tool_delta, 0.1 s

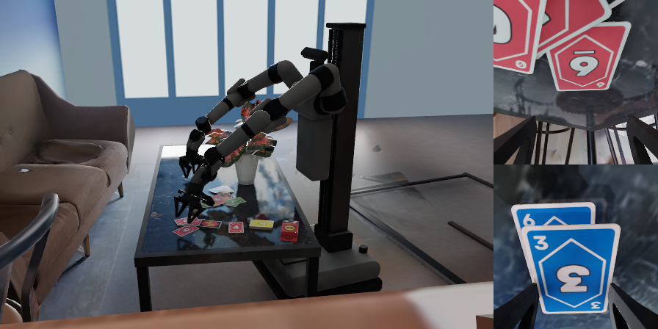R -268 788 2026, -11 99 8, -61 -1 -79, 54. L -234 764 1520, -36 85 -39, 72 -1 -70, 68. Camera 820, 0 34 94, 100 0 0

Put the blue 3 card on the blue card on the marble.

R502492505501500499497 L500500500500500500501
